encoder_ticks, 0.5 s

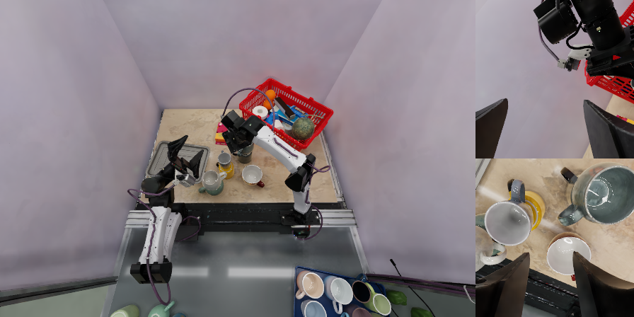R joints 51 114 125 -74 11 19, 288 19 247, 40 22 -89, 48 -88 0, 52. L joints 0 24 25 33 50 36, 205 187 395, 54 -76 35, -18 -51 -84, 87. Camera -164 18 969, 48 0 -88, -1 -100 0
2626,3341,3465,1203,2170,2264,52,2053,2317,2337,2426,2614,2453,87

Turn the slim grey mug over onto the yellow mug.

done
